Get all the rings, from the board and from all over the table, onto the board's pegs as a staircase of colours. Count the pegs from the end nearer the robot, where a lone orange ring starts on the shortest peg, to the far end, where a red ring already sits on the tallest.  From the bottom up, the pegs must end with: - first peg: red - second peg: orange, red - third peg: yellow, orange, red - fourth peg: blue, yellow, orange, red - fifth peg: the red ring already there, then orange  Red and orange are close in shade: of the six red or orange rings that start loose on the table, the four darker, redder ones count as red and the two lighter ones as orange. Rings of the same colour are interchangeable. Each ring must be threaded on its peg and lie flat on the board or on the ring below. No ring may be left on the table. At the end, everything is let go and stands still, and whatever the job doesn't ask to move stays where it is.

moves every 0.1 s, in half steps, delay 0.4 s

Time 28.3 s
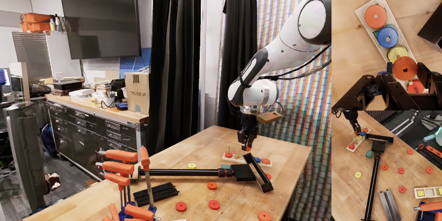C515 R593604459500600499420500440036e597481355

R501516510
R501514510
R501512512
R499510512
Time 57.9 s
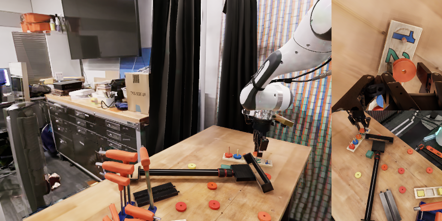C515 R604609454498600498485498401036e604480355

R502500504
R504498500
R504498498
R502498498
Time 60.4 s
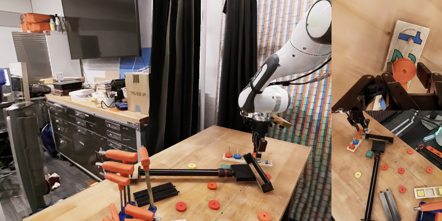C515 R604611456501600500486500401036e603481357

R498500498
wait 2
R496500500
R498500500
hold
R500500500
hold
R500502500
R498504500
R498506500
R498508500
R498506500
R500506500
R500504502
R500504502
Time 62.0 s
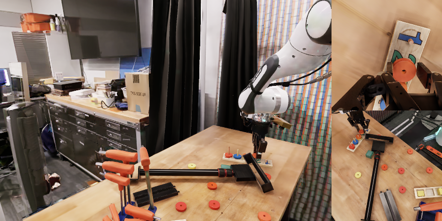C515 R604612456501600500486500401036e603481357

hold
hold
hold
hold
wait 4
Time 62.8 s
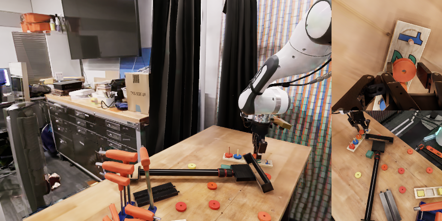C515 R604612456501600500486500401036e603481357

hold
R500504502
R502510500
R502514498
R504518496
R505520494
R503514494
R503510494
R500504496
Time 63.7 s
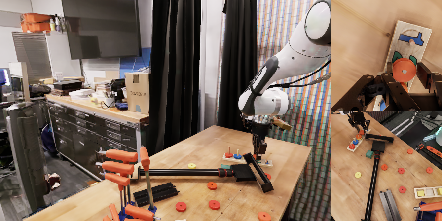C515 R604614456500600500485500401036e603482358

R500500496
R500500496
R500500496
R500500496
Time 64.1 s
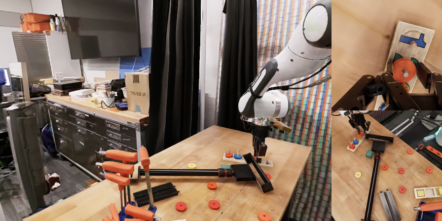C515 R604616455501600500485500401036e603483359

R500500496
R500500496
R500500496
R500498496
R500498496
R500498496
R500498498
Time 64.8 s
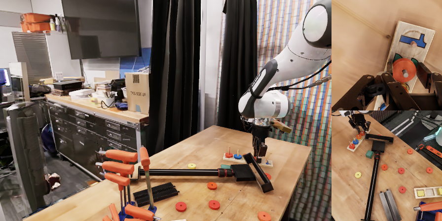C515 R604616455500600500485500401036e603483359

R500498498
R500498496
R500498496
R500498498
R500498498
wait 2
R500498500500500500517
R500498500500500500517
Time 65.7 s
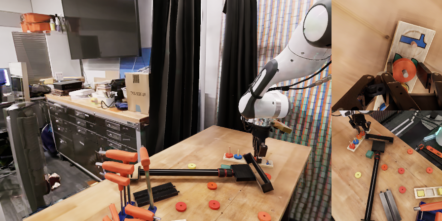C515 R604616455500600500486500401036e603483359

R500498502500500500517
R500498502500500500511
R500476500
R500456500
R500416500
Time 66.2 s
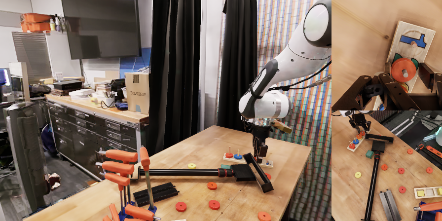C515 R604616455500600500486500401046e603482359

R502382496
R477388492496502500500
R455408492
R451444491496504496500
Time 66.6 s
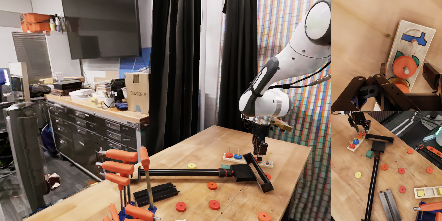C515 R604613456500600501486501401053e603481357

R433478491495508493500
R422498492495510493500
R414506492495512493500
R436506496497510494500
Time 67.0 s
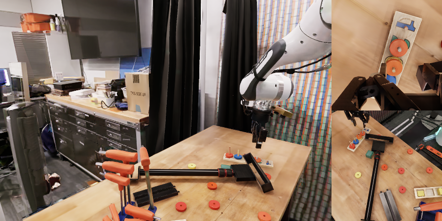C515 R600597455497600502486501401053e604476350

R436504498497510494500
R434504500497512492500
R422504500497514492500
R437504504497512492500
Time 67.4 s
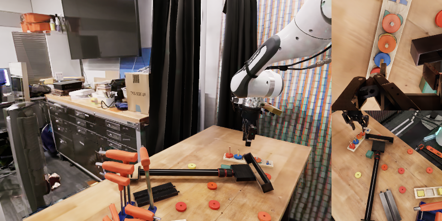C515 R587595453497600501484501401053e601475348

R433506506497512494500
R431506507497514494500
R421508508497514494500
R435508510497512492500
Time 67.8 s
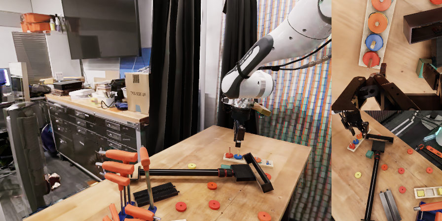C515 R576595451497600501480500402053e599475347

R431510509497512492500
R427510509497514492500
R417510510497514492500
R435510510497512492500
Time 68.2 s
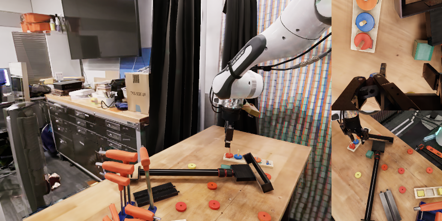C515 R565594450496600501475500403053e596475347

R431514511497512492500
R427518511497512492500
R417522510497514492500
R433520512497512492500
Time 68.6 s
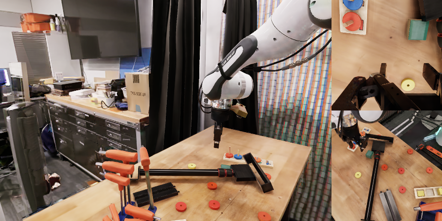C515 R555594449496600501472500404053e593476348

R435534512497512492500
R435546512497512492500
R435552512499512492500
R447546513499510492500
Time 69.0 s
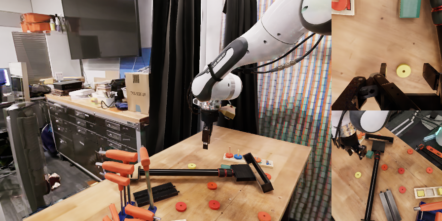C515 R543595448496600501468500405053e589478349

R462552516501508492500
R480552522501506492500
R490554523503506492500
R492552521503506494500
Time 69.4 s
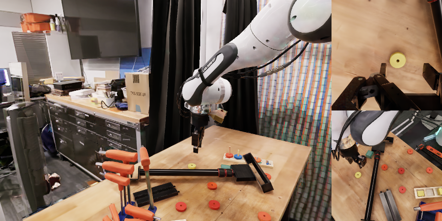C515 R532600447497600499464498407053e584482352

R492546521503506494500
R492536519503504494500
R492532519503504494500
R492530517503504494500
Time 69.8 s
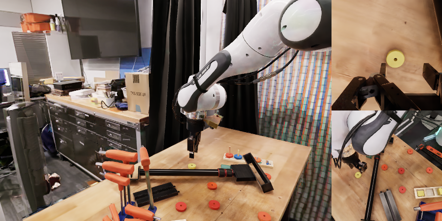C515 R529605447497600498463498407053e582485354

R492530517503504494500
R492532517503504494500
R492530517503504494500
R492524517503504494500
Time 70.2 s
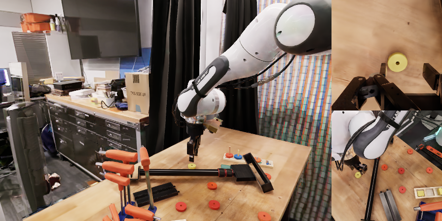C515 R529609447498600498462498407053e581487356

R492520515503504494500
R492516515503504494500
R492514515502504496500
R492514515502504496500
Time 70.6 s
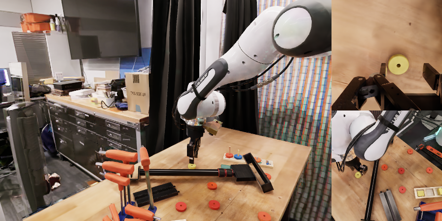C515 R529612447498600498462498407053e580488357

R492514515503504494500
R493514513503504494500
R495510510
R497506506
R502500504
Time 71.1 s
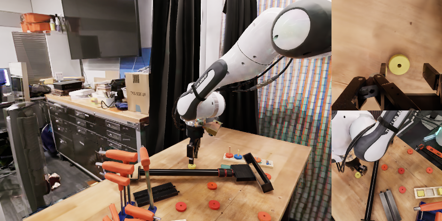C515 R529612448498600499462498408053e580488357

R504498502
R506496501
R504496498
R504498496
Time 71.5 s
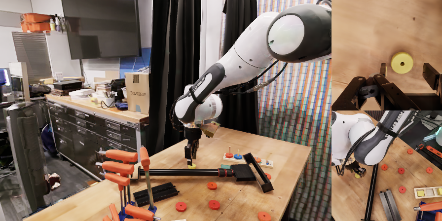C515 R528614449500600499460500408053e578490359

R502498496
R503498494
R503498494
R502498496
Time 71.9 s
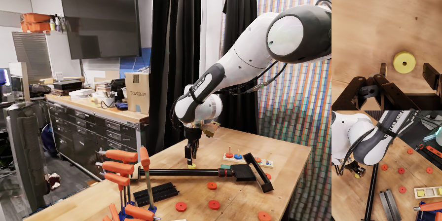C515 R528614450500600500460500408053e578490359

R502498496
R502498496
R502498496
R502498496
R502498496
R500498496
R500498496
R500498496
R500506496
R500514496
R500520496
R498522498
R496526500
R496528502
R493530505
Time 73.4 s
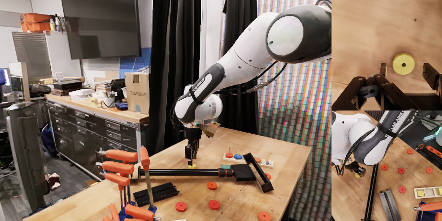C515 R529615449501600499460500408053e578490359

R493526507
R491522509
R491518511504500504500
R491516511506500505500
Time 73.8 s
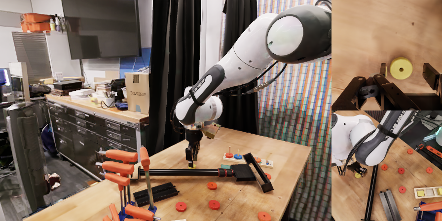C515 R529616448502600498460499408053e578491359

R491514511504500504500
R493514507
R493510505
R494504503
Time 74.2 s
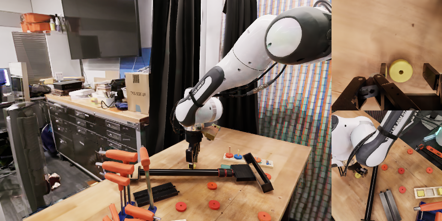C515 R529618447502600498460499408053e578491359

R494500503
R496498502
R498496502
R498498502
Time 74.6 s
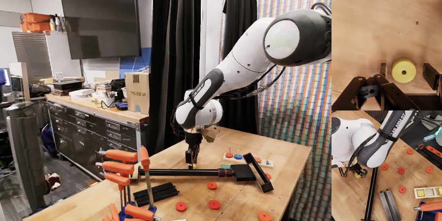C515 R529620448501600500460500408053e577492360

R500498502
hold
hold
hold
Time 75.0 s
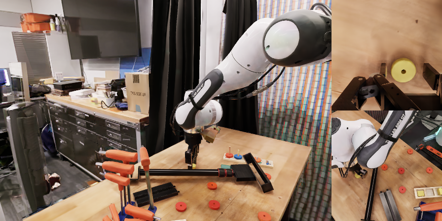C515 R528620448500600500460500408053e577492360

hold
hold
R500500500500498500460
R500500500500500500460
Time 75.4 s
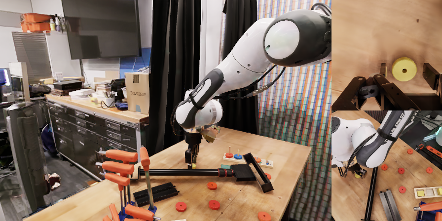C515 R528619449500600500460500408053e578492360

R500500500500500500460
R500500500500500500460
R500500500500500500465
R500500500500500500465
